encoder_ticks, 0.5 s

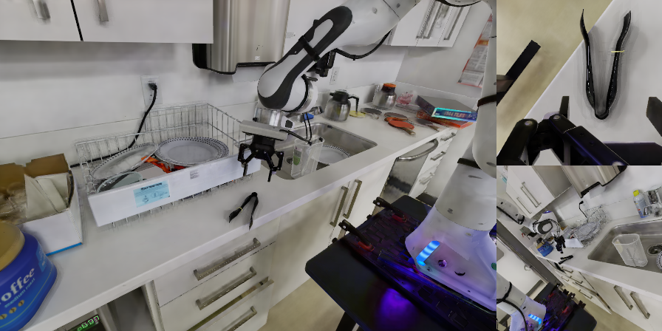R joints 10 18 13 -129 23 141 57, 457 254 104, -18 28 -94, 81 58 2, 78. Camera -29 684 532, 67 -54 -51, -59 -80 7
2157,2248,2202,577,2311,3648,2693,78

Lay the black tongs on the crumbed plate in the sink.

2156,2266,2199,604,2310,3631,2704,78
